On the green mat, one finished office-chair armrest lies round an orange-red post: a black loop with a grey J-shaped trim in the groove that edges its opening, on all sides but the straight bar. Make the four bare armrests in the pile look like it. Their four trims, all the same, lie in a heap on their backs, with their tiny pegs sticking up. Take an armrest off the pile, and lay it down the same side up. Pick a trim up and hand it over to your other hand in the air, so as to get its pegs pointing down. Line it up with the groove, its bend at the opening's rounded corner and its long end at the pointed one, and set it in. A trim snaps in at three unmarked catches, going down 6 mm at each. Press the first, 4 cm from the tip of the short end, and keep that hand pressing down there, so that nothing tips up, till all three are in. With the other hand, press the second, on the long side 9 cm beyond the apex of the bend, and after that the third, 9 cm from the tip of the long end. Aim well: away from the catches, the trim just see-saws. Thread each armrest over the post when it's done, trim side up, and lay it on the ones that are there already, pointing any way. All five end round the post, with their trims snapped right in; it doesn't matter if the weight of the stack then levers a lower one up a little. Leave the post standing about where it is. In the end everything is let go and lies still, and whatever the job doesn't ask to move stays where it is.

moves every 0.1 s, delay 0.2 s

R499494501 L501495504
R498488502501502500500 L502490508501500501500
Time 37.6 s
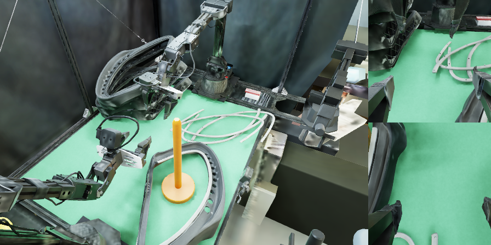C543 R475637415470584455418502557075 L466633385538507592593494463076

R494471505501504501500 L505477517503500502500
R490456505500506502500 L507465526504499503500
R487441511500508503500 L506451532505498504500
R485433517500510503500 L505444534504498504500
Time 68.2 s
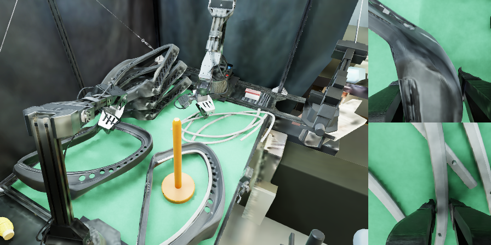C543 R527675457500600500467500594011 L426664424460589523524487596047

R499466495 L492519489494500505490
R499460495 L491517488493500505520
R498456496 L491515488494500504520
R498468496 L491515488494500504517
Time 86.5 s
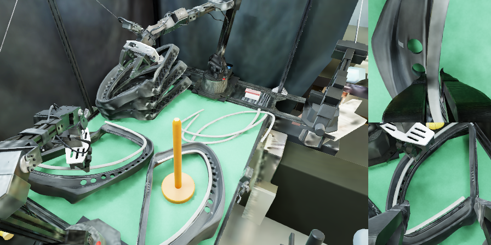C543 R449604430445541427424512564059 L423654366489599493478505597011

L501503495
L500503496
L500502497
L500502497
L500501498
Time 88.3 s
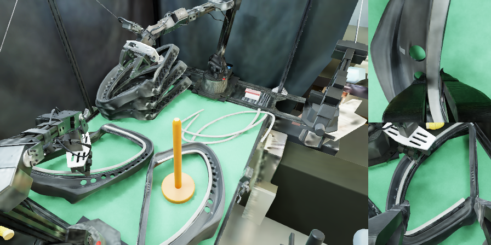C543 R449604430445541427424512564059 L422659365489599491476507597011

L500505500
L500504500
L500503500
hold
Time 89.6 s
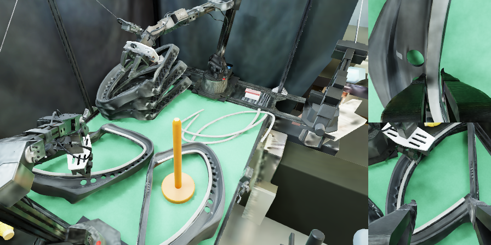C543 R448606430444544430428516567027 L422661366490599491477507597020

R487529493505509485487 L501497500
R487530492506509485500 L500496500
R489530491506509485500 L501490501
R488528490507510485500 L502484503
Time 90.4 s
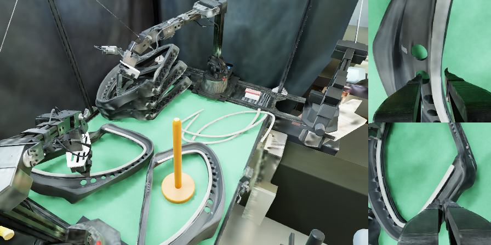C543 R439627427451573452462532587000 L424657366490599490476508597020

R495514491506507492500 L529493519501502502500
R495511492505506493500 L530496519
R495511491505507493500 L532498521
R496513490505508492500 L538499523502501502500
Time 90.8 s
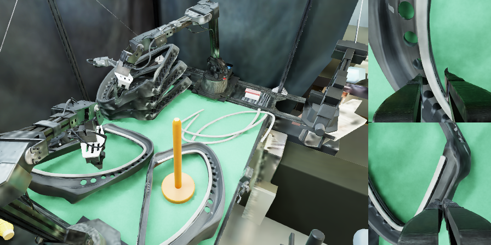C543 R437635425457583465479529594000 L435654372488599490477507597020

R498507492504505496500 L527499516
R498510492505506494500 L527501516501501501480
R496513489506508492500 L529503519501500501480
R497512490505507493500 L527503517501501501491
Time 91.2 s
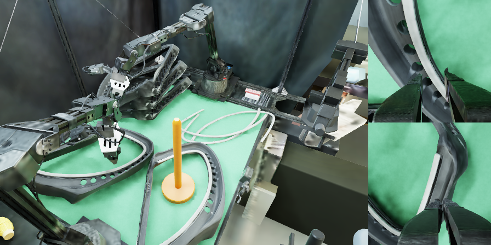C543 R436639424461588472489525596000 L444655377486599490477506597009

R496513490506509492500 L524503514
R495515488507511491500 L519504513
R496517488508511490500 L513504510
R497515489507509492500 L509502507
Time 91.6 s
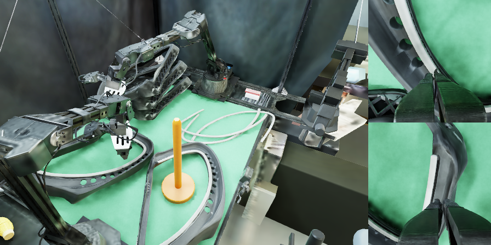C543 R434646421470594484506519598000 L451658381485598489477507597000

R498510491506507494500 L506500505
R499504494503504497500 L504498504
R499502495502503498500 L504497504
R499502495502503499500 L504496504
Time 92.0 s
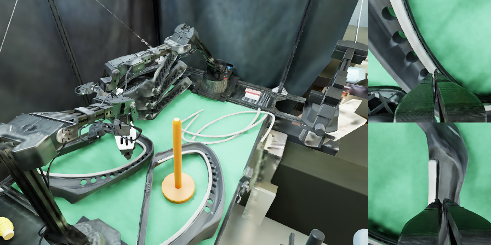C543 R433652419479598494517510598000 L452659382485598490477507597000

R500502495502503498500 L504496504
R500502494502502499500 L504497503
R501500495 L504497503
R501500495501501500500 L502498502
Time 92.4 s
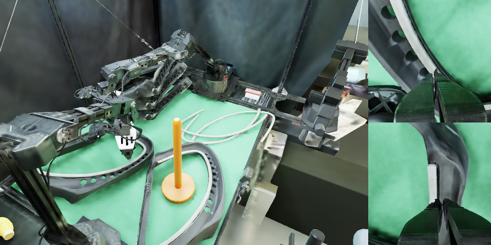C543 R433655418482598497522507597000 L453659382485598490477506597000

R500500496
R501499497
R501496497
R501494496
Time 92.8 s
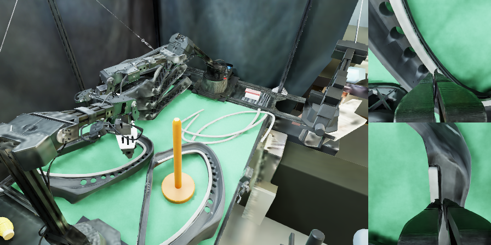C543 R433657418483599499523505597000 L453659383485598491477506597000

R501494497
R501494497
R502494497
R501493497
R500494498
R499494500
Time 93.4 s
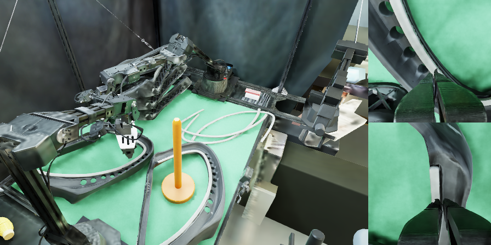C543 R433657417483598499523505597000 L454659383485598491477506597000

R499496500
R500497500
R500496500
R500497500
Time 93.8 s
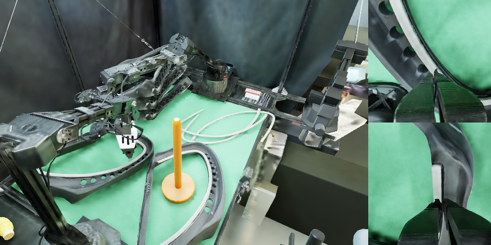C543 R433656417482598499522505597000 L454659383485598491477505597000

R500498500
R500498500
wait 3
R500501500
R500504500
R500507499
R501511499
R501514500
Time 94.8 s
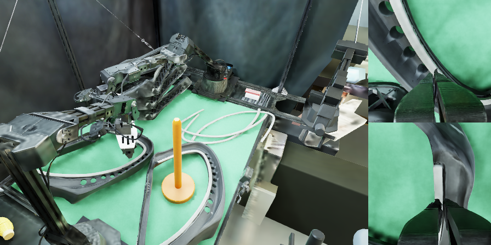C543 R433656417481598498523507597000 L454659383485598491477505597000

R502517500
R502517500
R503518500
R502516501
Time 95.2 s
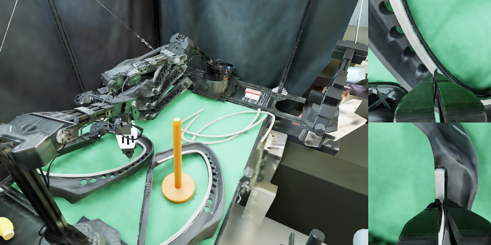C543 R433659416481598497523507597000 L454659383485598491477505597000

R502515501
R502513501
R503514500
R503513501 L499501500
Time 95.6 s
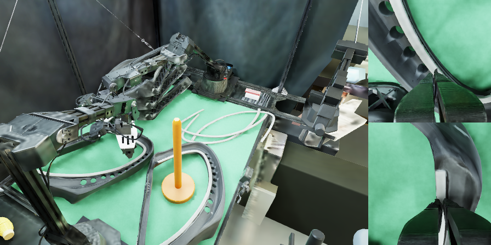C543 R432661416480598497523508597000 L454659383485598491477505597000

R503514502 L500501500
R503514502 L500505500
R503513501 L500508500
R503513501 L499513499500500501500
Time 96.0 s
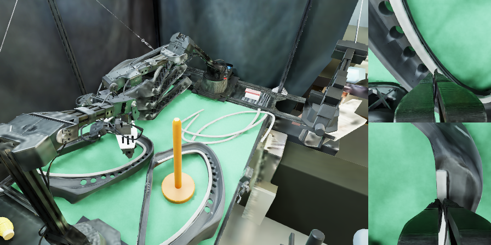C543 R432661416480598497523508597000 L454659383485599492477505597000

R502513502 L499518497
R503512501 L498519496
R503511501 L499518496
R502510502 L499517496
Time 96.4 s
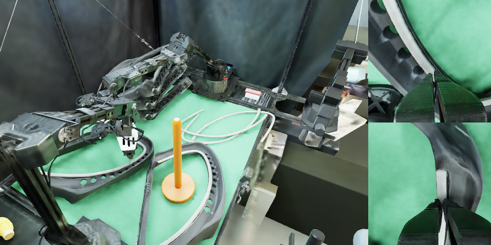C543 R432661416480598497523508597000 L454663384485599493477504597000

R503510501 L499516496
R503509501 L499515496
R502510502 L499514496
R502510502 L498512496
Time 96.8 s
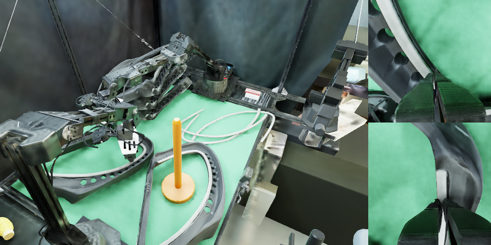C543 R432661416480598497523508597000 L454666384485599493477503597000

R502510502 L499511496
R502509502 L499510495
R502509502 L498510494497501501500
R502510502 L498510494497501501500
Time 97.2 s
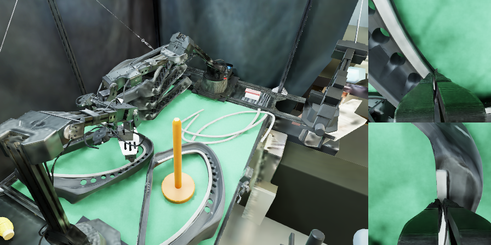C543 R432661416480598497523508597000 L454666385486599494477502597000

R502510502 L498510494497500501500
R502509502 L498509494497501502500
R502509502 L498507494497500501500
R503509501 L498501494497501501500
R503510501 L498495494
R502510502 L497485492497500501500
R502510502 L496475494
R502510502 L491467492501501500500
R502509501 L485466487503501499500
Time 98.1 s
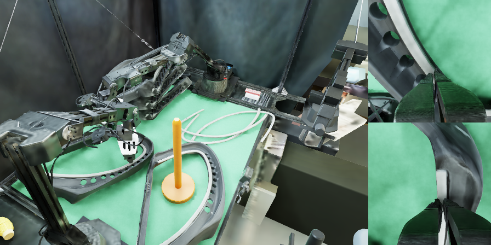C543 R432661416480598497523508597000 L453663382484598491477505597000

R502510502 L487478490
R502509501 L480487486501500499500
R502509502 L473490481501501499500
R502509502 L470490480
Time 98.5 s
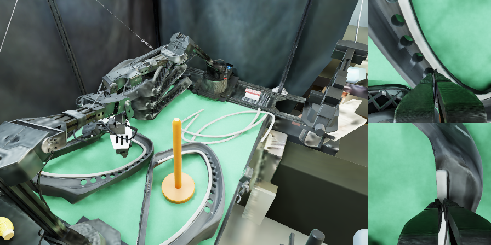C543 R432661416480598497523508597000 L448652378486599496479501598000

R502509502 L466493481501500499500
R502509502 L463496483501501499500
R502510502 L461498484
R502509502 L459501488500499498500
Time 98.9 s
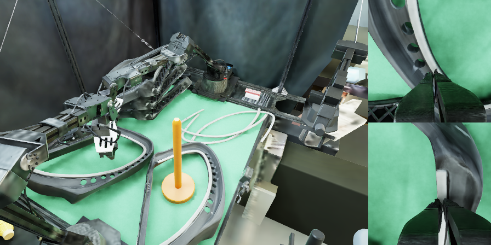C543 R432661416480598497523508597000 L437649372487599498480499598000

R503510501 L459503491500499497500
R502509502 L457504492499499497500
R502509502 L471505493
R502509502 L472505494499499498500
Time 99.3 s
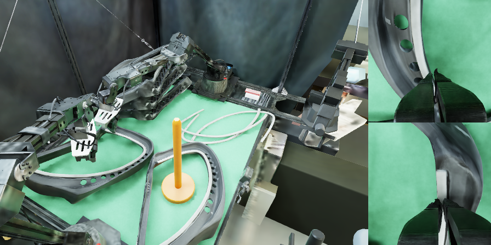C543 R432661416480598497523508597000 L423648370490600499480499598000

R502509502 L469504494
R502510502 L459505493499499497500
R502509502 L471504495
R502509502 L471504497500499498500
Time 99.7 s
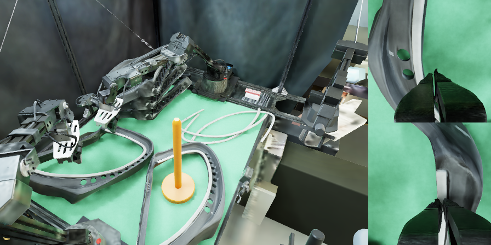C543 R432661416480598497523508597000 L413649368492600499480499598000

R502509502 L467503499501500498500
R501509501 L458502498501499498500
R502510502 L470502498
R502509502 L471503498500499498500
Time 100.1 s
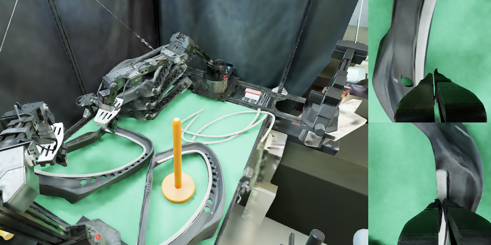C543 R432661416480598497523508597000 L402649366495600500480499598000

R502509502 L468504499500500497500
R502509502 L469503498
R503510501 L475505498
R503509501 L480505499
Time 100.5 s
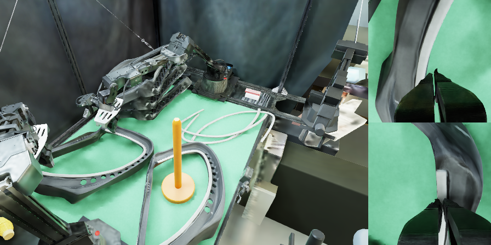C543 R432661416480598497523508597000 L391650365498600500479500598000

R502509502 L486507500
R503509501 L491508500
R502509501 L496509501
R502509502 L497510501
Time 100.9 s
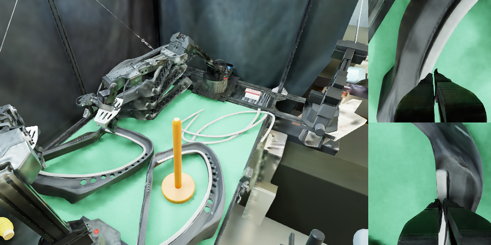C543 R432661416480598497523508597000 L388651365498600500479500598000

R502509502 L499513500
R503509501 L499515498
R502510502 L500515497
R502509502 L500514498
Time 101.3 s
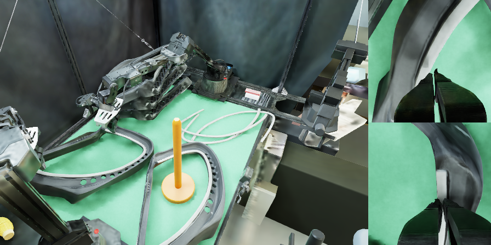C543 R432661416480598497523508597000 L387653366497600501479499598000

R502509502 L500513497
R502510502 L500513497
R502509502 L500513497
R502510502 L500511497
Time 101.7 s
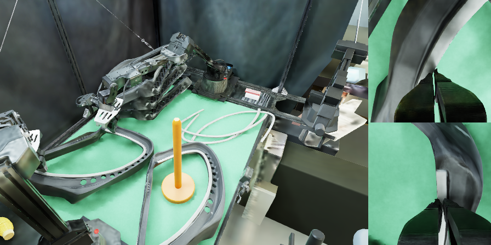C543 R432661416480598497523508597000 L387657366497600501479498598000

R502510502 L500509497
R502509501 L500509496
R502509502 L501508497
R502509502 L500508496
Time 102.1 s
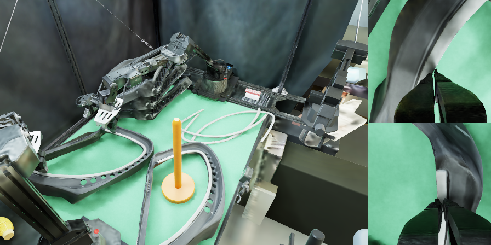C543 R432661416480598497523508597000 L387657366497600501479498598000

R501509501 L501508497
R502509501 L500508497
R501508502 L500506497
R503509501 L500506496
R501509501 L500507497
R502509502 L500507496
R502510502 L500507496
R502509501 L501507497
R502508501 L501506497
R502510502 L501507497
R502509501 L500504497
R501508501 L500500497
R502503501 L501493497
R502498501 L501486497
R502486500 L506480506500501501500
R499474500 L511477514502503503500
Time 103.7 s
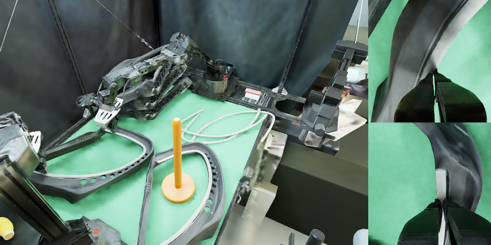C543 R433661416482598498523506597000 L388656365499600499479501598000

R498461500 L520482523502506506540
R498454499 L526487529502507508540
R499460499 L524492526502507507540
R501464504499498499540 L523494527502507507540
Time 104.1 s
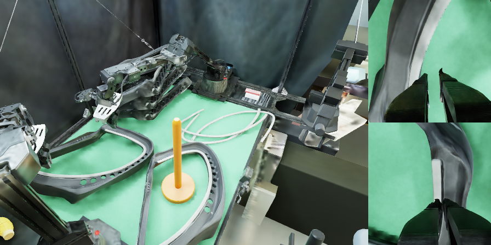C543 R434650417483598499523505597000 L395651371493600500484499599035

R503466508499497498540 L523495529503507508533
R504464511499497497540 L528496532503508509519
R500474510499498498530 L520498522502506506506
R502479516499497496517 L519498521501506506500
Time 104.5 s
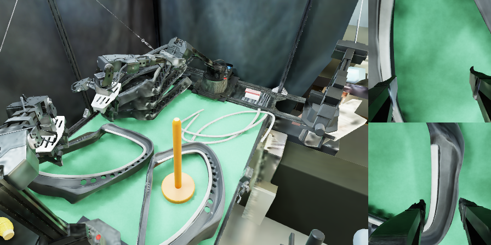C543 R436640418486599498519504598048 L404650380485599503492495600074

R505479521499495494506 L521498525502506507500
R508476525499493493500 L529498531502508508500
R504476519498496496500 L521499522501506505500
R507474521497495496500 L521499521501506506500
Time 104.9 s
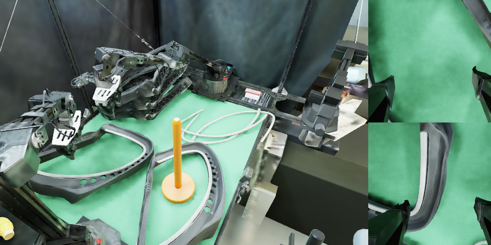C543 R439637422495600499513501599059 L411650387478597506498494600074

R512475525498493493500 L523500522502506507500
R515472529498492492500 L532500527502508508500
R508478522498495495500 L523500520501506506500
R509478523498495494500 L521500520501506506500
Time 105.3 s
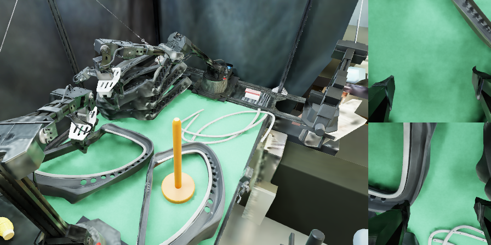C543 R443632430505600499504501600059 L421651395471595509507493599074

R514478526498493492500 L522499525502506507500
R516476530498491491500 L528500528502507508500
R518475533498491490500 L527501532502508508500
R519477533498491489500 L523500534502508509500
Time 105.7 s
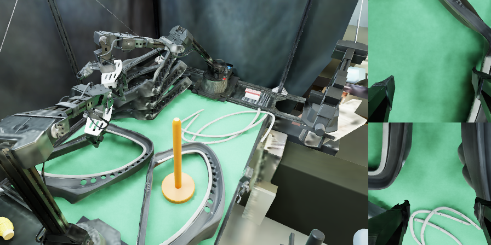C543 R447628436514599499496502600059 L428652402466593512513492599074

R517479530498492491500 L517498532501506508500
R516486527498493492500 L511499529501505506500
R515489523498494493500 L506500525502504505500
R513492520498494493500 L502500521502503504500
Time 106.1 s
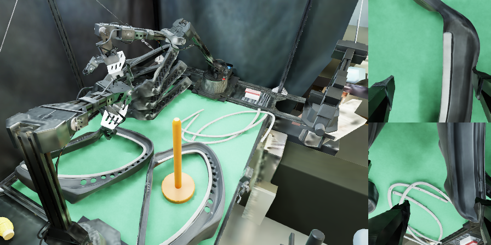C543 R454624447528596501484504599059 L435653413458590515522493597074

R509492516498496495500 L501498517502503503500
R507495513499497497500 L501499513501502502500
R506497511498498498500 L500499509
R505498510498498498500 L500499507
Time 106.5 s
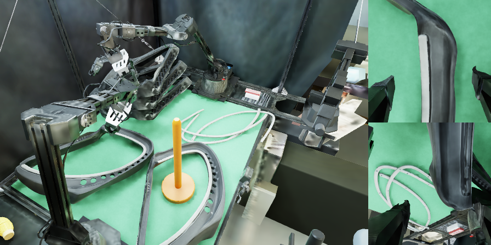C543 R457624451535594502480505598059 L435655417456588517523493597074

R503498509 L499498507
R502496508499499499500 L499498506
R501497506 L499497505
R500500505 L498496504
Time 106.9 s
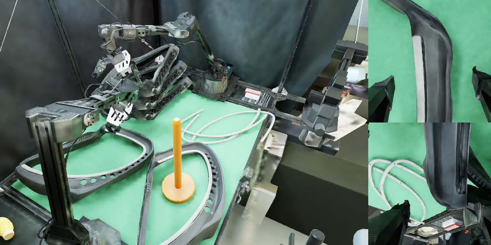C543 R459625453538593503477506597059 L435656418456588516524494597074

R499498504 L498496504
R499496504 L499496504
R500494504 L499496504
R499493504 L499495503
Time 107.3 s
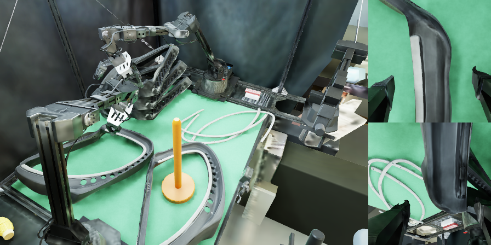C543 R459627453538592503477506597059 L435656419456588516524494597074

R499493504 L499496502
R499493504 L499497502
R499495503 L500497501
R499497501 L500498501
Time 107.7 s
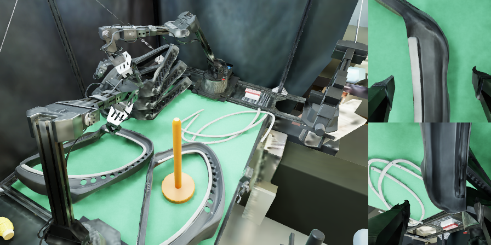C543 R459626453538593503477507597059 L435656419456588517525494597074

R500498500
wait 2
L498501501
L497503501
L494509502
L491515501
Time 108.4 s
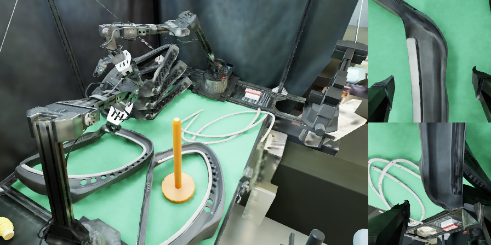C543 R459625454537593502477507597059 L434656420456588518525493596074

R500501500 L489522501
L487528500
R500505500 L488529500
R501509500 L488528500
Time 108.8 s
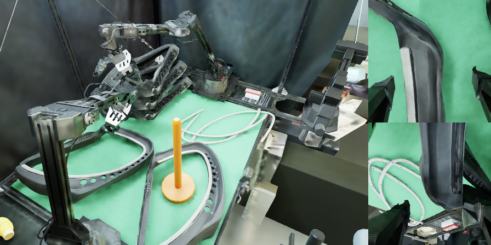C543 R459625454537593502477507597059 L431660422456588520526491596074

R502517499 L490524498
R502521500 L492521498
R502524500 L494516496
R502525499 L496513495
